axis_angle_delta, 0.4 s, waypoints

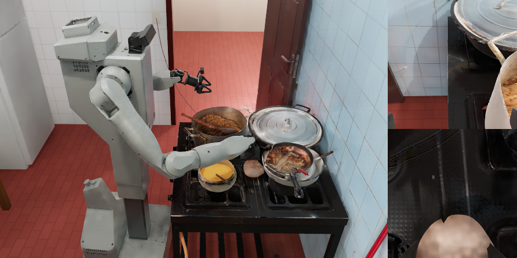R 670 42 49, 15 47 -87, 99 -1 17, 45. L 408 466 261, 93 7 -37, 8 -100 0, 89. Camera 507 -1541 1320, -8 82 -56, 100 10 0

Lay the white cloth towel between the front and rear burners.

right position: -0.2 0.0 -0.4; rotation: 0.60 -0.70 0.37 0.3; gripper: 8.0
left position: 0.0 0.0 0.0; rotation: -0.25 -0.92 0.31 0.2
